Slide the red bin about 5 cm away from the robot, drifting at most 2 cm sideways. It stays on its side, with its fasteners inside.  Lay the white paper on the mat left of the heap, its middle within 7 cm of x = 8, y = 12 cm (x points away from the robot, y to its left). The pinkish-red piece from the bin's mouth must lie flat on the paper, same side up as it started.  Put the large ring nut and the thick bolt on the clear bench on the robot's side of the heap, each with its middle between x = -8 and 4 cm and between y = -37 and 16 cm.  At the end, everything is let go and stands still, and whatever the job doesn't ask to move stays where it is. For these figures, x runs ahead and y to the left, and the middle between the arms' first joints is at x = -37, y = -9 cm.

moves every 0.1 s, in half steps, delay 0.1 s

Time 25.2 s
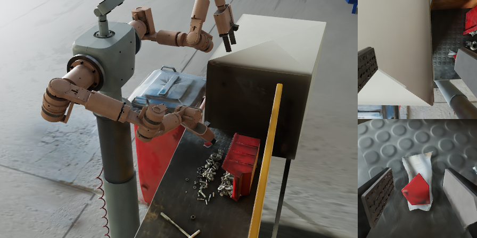C534 R537821668545578544571499430055e468739571 L563722721528595488465499406083e518702701

R498504500
R500506500
R500506500
R500506500e492520501
R500504500e490522500
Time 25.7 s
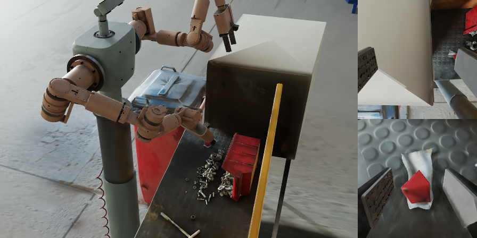C534 R537822667545578544571499430055e468740571 L563722721528595488465499406083e518702701

R498506500
R498506500
R500504500
R500504500
R500504500
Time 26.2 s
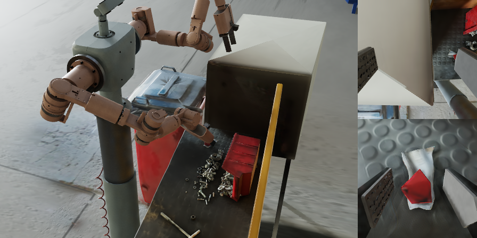C534 R537824667545578544571499430055e466743571 L563722721528595488465499406083e518702701

R500504500
R500504500e492518501
R498504500e490520500
R498506500
R500504500
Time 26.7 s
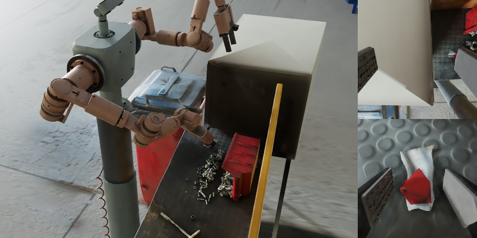C534 R537825667545578544571499430055e465745572 L563722721528595488465499406083e518702701

R500504500
hold
hold
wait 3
R500500500500500500474
R500500500500500500474
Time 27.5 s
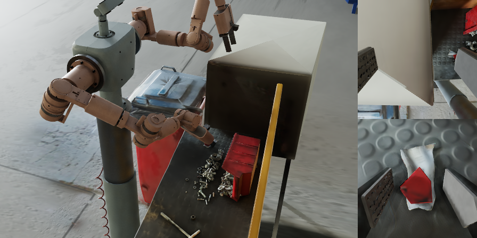C534 R537825667545578544571499430047e465746572 L563722721528595488465499406083e518702701

R500500500500500500489
R500500500500500500495
R500500500500500500495
R500500500500500500495
R500500500500500500505
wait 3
R504484503
R503470505
R512472516
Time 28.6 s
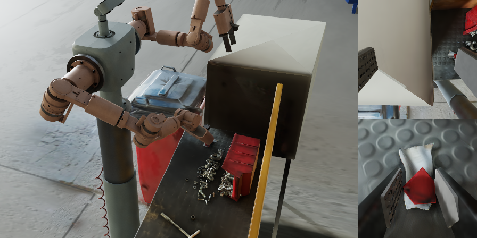C534 R537824667545578544571499430035e465746572 L563722721528595488465499406083e518702701

R522480526
R513490518e498506524
R503496509e497510508
hold
hold
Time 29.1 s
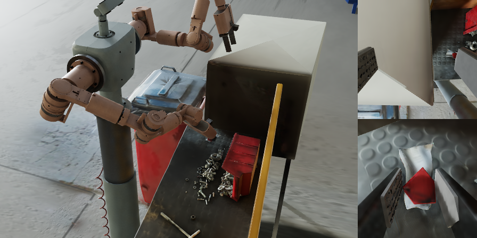C534 R540820671545577544571499430035e466744576 L563722721528595488465499406083e518702701

hold
R500510500
R500520500
R500522500
R500520500
R498512502500500500520
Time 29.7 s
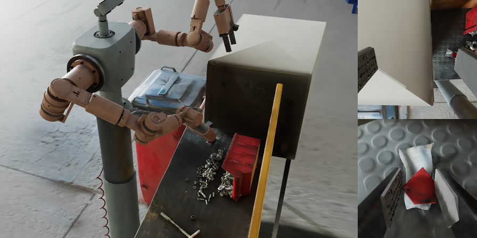C534 R540824670545578544571499429035e465746576 L563722721528595488465499406083e518702701

R498504502500500500520e491514503
R500500500500500500508e494512501
hold
hold
hold
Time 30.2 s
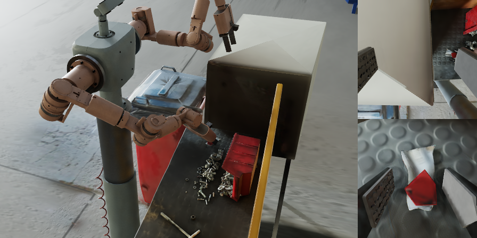C534 R540824671545578544571499430053e464748577 L563722721528595488465499406083e518702701

hold
R500478500
R500458498
R498444477500510500508
R493440454500522502508
R489450415496542501500e498494451
R484460386496558501500e491506454
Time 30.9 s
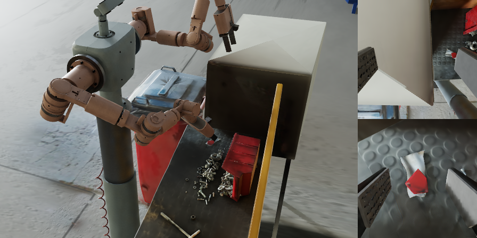C534 R538813665549578538560501420061e466743571 L563722721528595488465499406083e518702701

R481466379496558501500
R480470385495556503500
R495488420496540501500
R508504451496524499500
R519522481500512500500e492524511
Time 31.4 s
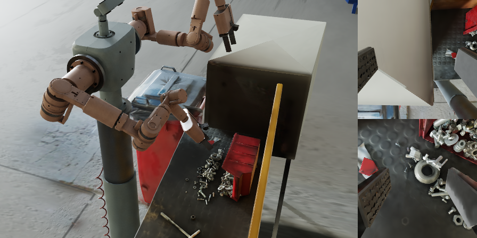C534 R534807640559580511519500402061e465744564 L563722721528595488465499406083e518702701

R525536498e489528516
R513526504
R502508502
R500500500
hold
